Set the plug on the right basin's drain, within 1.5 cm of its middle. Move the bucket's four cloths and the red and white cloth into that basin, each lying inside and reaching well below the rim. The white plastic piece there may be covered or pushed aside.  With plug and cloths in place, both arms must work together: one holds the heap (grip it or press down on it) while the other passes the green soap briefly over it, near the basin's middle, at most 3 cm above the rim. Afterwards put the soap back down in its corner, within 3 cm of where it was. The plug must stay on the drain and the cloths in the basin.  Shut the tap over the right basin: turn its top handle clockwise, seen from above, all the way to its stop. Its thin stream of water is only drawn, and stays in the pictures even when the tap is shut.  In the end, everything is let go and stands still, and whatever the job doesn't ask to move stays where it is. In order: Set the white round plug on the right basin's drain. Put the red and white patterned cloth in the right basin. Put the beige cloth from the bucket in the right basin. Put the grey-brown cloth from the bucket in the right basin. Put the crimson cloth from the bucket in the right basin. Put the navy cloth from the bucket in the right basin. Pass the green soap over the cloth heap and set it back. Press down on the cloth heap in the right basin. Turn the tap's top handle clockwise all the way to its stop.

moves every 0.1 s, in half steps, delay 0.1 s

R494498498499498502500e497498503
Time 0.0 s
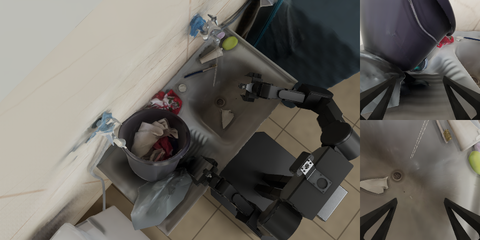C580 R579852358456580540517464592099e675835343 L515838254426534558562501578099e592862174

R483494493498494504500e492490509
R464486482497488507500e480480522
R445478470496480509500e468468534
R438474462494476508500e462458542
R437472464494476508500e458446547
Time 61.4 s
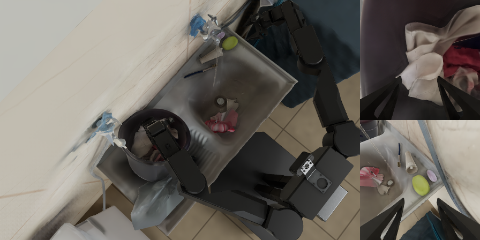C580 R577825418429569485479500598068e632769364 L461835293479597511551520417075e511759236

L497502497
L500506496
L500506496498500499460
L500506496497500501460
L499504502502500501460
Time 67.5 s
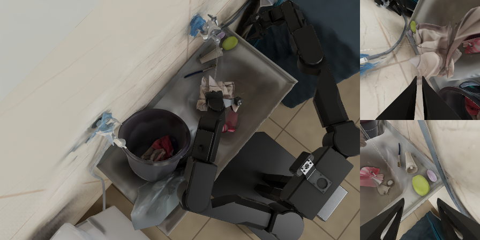C580 R577825418429569485479500598068e632769364 L532783330498572569515569429010e512741226

L591514537501514492491
L585512535501514492491e511524550
L585510541503512493491e513528556
L602516551504514491491
L584510538502512494491
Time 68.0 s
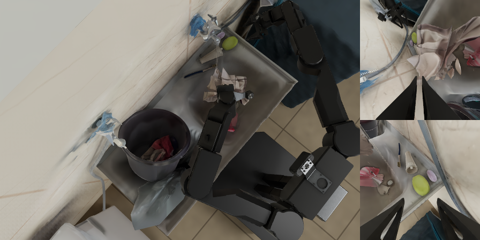C580 R577825418429569485479500598068e632769364 L546788338505571570515569429010e514745235

L574510536503510493491
L573514543504506491491
L589526547500508489491
L582520533500510491491
L568524529500504489491
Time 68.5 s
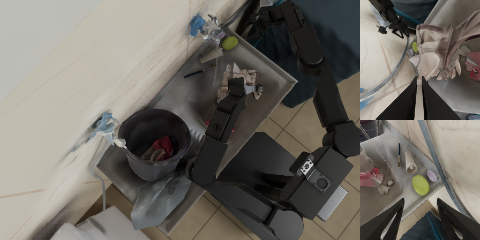C580 R577825418429569485479500598068e632769364 L560793348511570570517569429010e518751247

L565536530498498484491
L580552532495500482491
L579538523497506488491e523546547
L566540518496500485491e518550538
L555548519494492480491
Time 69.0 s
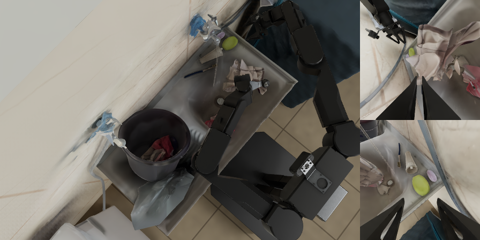C580 R577825418429569485479500598068e632769364 L567804353512570570529565430010e522760255

L562560518492492477491
L562538514496500485491
L554542506494498484491
L543550508491490481491
L548558505490490478491
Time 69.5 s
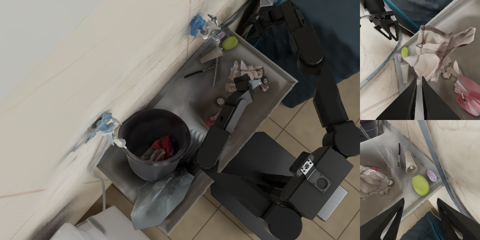C580 R577825418429569485479500598068e632769364 L570815356513573567544556430010e523771259

L555566504490490478491e521572522
L555562504490490478491
L552552505492492477491
L547548507494490480492
L546552509492486479492
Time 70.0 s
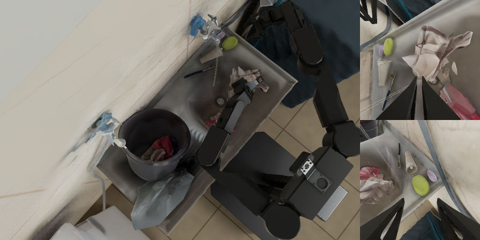C580 R577825418429569485479500598068e632769364 L573834356515577562562541434009e526786261

L549550508492490479492
L552556505492490477492
L547552507492488477492
L546552505492490479492
L540532504493496486492
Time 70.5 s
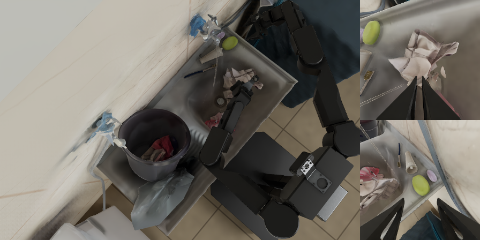C580 R577825418429569485479500598068e632769364 L576847358518578560579525443009e530798262

L533538499492496488492e523538508
L527544499492494488492e523540503
L526548496491494490492
L519548495490494493492
L511548494490494493492
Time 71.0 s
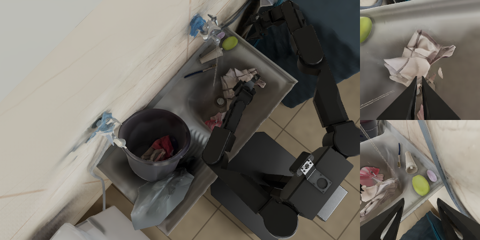C580 R577825418429569485479500598068e632769364 L581851358522578559582518445009e533803263

L511542494492494494492
L508544492490494493492
L506546492490494493492
L501550492489492495492
L502546490488494497492
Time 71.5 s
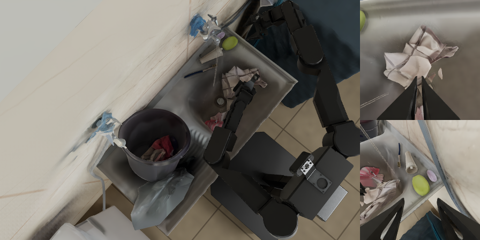C580 R577825418429569485479500598068e632769364 L582855359523578558584514448009e535806263

L504538491490496498492
L503530493492498499492
L502530490492498499492
L501530492492498499492
L503528493494498499492
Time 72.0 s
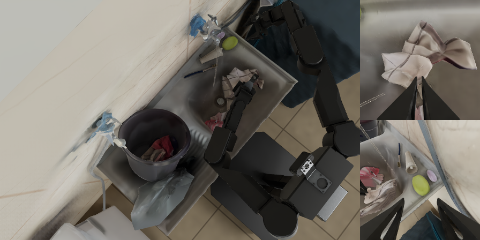C580 R577825418429569485479500598068e632769364 L582856359524579557585512448008e535807263

L501528492494496499492
L504528491494498499492
L507528490492498499492
L505528489492498499492
L506528492494500499492
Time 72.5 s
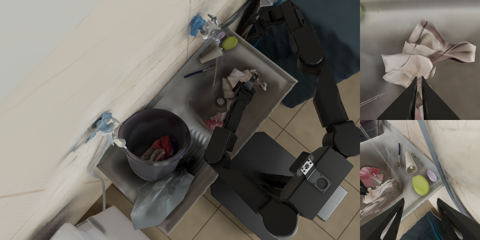C580 R577825418429569485479500598068e632769364 L582856359523579557585512449008e535807263

L506526492494500499492
L504526491494498499492
L504526491494498499492
L508524492
L504512495
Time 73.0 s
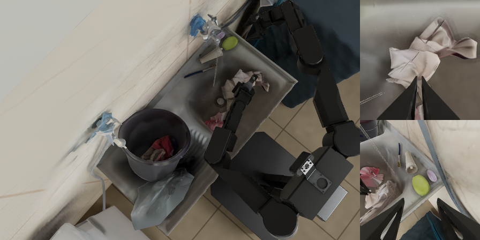C580 R577825418429569485479500598068e632769364 L582858358523579556585511449008e536808263

L503510497
L503510497
L503510497
L503496499498500499540
L500484500498500499540
L493446495505512509540
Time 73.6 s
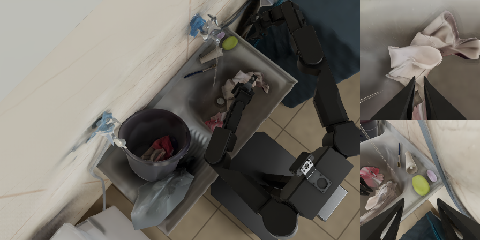C580 R577825418429569485479500598068e632769364 L580860357521582553586510450037e534805262

L489410491512526518533
L482382492518532523520
L488380493520532524508
L489388480517534525500
L482392471512534527500
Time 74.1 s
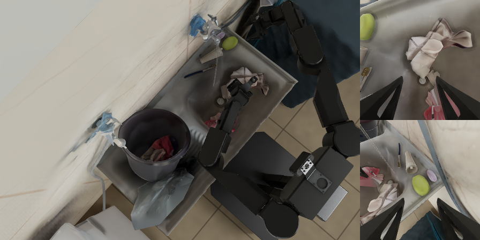C580 R577825418429569485479500598068e632769364 L572845353517582554572527436069e527795259

L460396461508528527500
L448402454504524526500e456434455
L453424451501516518500e463454455
L466436463502510510500
L475446463500512511500
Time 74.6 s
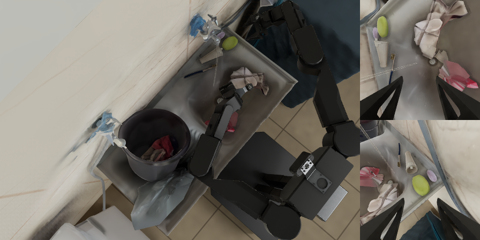C580 R577825418429569485479500598068e632769364 L555829340506587549553539425069e517780250

L493452482501510507500
L488458477499508506500
L481462468497508507500
L460456461498506510500
L477460477501506507500
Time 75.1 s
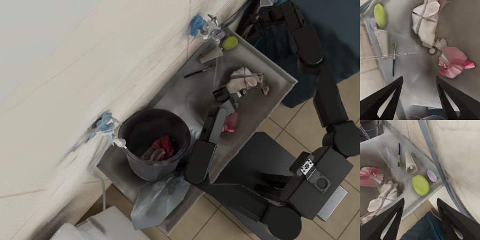C580 R577825418429569485479500598068e632769364 L545824333501590545549539422069e513774244

L485464478499508506500
L483464469496510509500e491480476
L461456464497506512500e486474466
L481460479502504505500
L482456481501506507500
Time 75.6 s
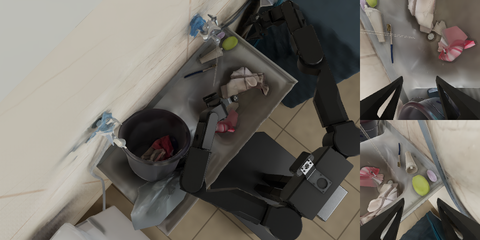C580 R577825418429569485479500598068e632769364 L533821324493592538545537419069e509769236

L481458474497510507500
L458454466497506512500
L475464478500504509500
L476468481499502506500
L471468472494506508500
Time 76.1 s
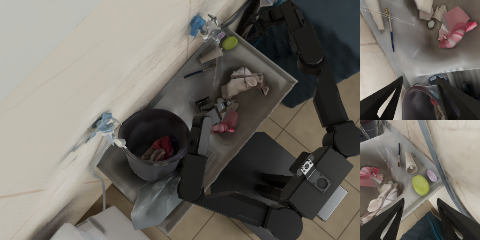C580 R577825418429569485479500598068e632769364 L524815317487593534541536416069e508763229

L452458466495504511500
L467462481501502507500
L473466482499502506500
L470468474495506511500
L453458469495502511500
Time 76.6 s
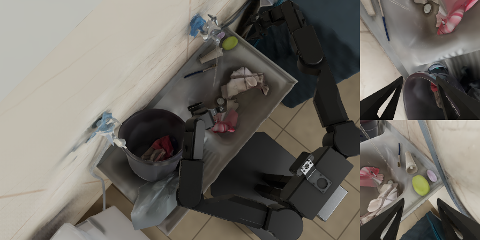C580 R577825418429569485479500598068e632769364 L512811308479594527536533413069e507758224

L467462481499502508500
L470470483498502506500
L468478473494504508500
L451474463493498510500
L466474477497500507500e505468485
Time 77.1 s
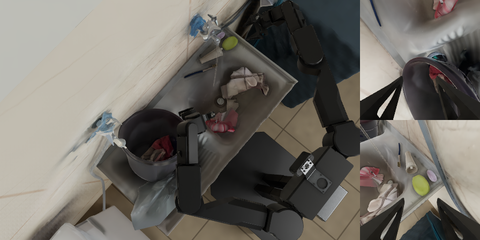C580 R577825418429569485479500598068e632769364 L499808298473594519535528411069e507754219

L469482480496498505500e506470492
L466490472489498504500
L452496464488496502500
L468492478495496502500
L473498482496494500500
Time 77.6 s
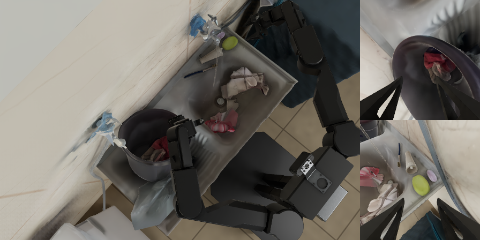C580 R577825418429569485479500598068e632769364 L489809290470595509538520410069e507751217

L472510475487494499500
L460518467486490498500e507486514
L479508484493494497500
L478506486491494500500
L477514483488494497500
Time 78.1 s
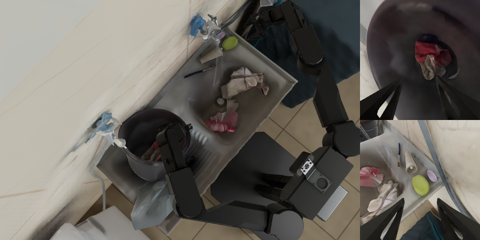C580 R577825418429569485479500598068e632769364 L479816280471596494547509412069e507751218

L469528476485490494500
L487518499492494494500
L495528502492496494500e507504538
L491532496490496493500e509508541
L480534485486494498500
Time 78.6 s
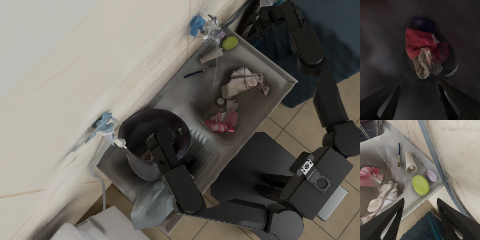C580 R577825418429569485479500598068e632769364 L471822272476595481556498417069e507752221

L488526497490496498500
L505528509
L514528519
L521530518504506495500
L521524518504506495500e502500510
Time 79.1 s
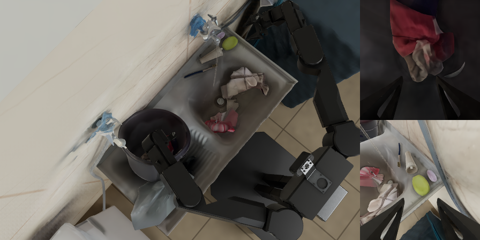C580 R577825418429569485479500598068e632769364 L466831266477593472560491421069e507758224

L516514513503506497500e505490509
L516506509498508499500
L515500520503506499500
L515502520503506499500
L517506516503508497500
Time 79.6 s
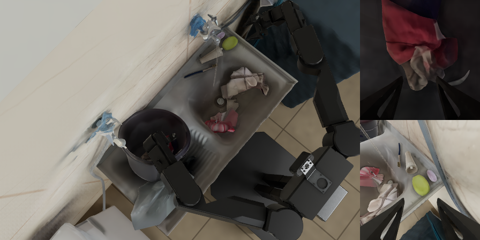C580 R577825418429569485479500598068e632769364 L466836265479594472561490422069e507759225

L517508516503508497500
L520510515502506494500e504490511
L518502519503506497500e506486511
L514492517499508502500
L520484530505510498500
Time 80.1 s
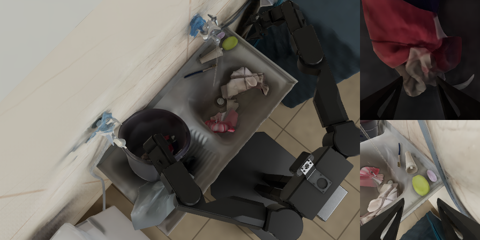C580 R577825418429569485479500598068e632769364 L466840262479593470562489422069e507760225

L519484532505510498500
L520488530503508497500
L514490523503506499500
L511494520
L510498513
